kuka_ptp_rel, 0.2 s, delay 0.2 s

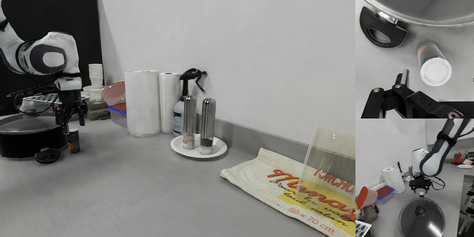R joints 31 33 -9 -118 6 151 78, 549 227 88, 1 0 -100, 85 53 1, 88. Camera 268 -605 399, 67 68 -31, 71 -70 2

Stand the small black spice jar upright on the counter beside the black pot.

PTP_REL {A1 0.25, A2 -2.76, A3 -0.26, A4 0.24, A5 -0.79, A6 -2.95, A7 0.55}
GRIP(87.7)
